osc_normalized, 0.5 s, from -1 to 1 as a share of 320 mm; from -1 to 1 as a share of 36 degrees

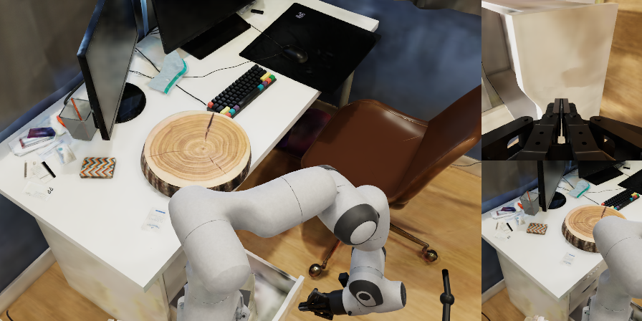R 200 -242 -277, 2 81 -58, -25 -56 -79, 1. Camera -575 -172 1304, 64 11 -76, 18 -98 0

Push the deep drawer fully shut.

[0.028, 0.063, -0.017, 0.000, 0.000, 0.000, 1.00]
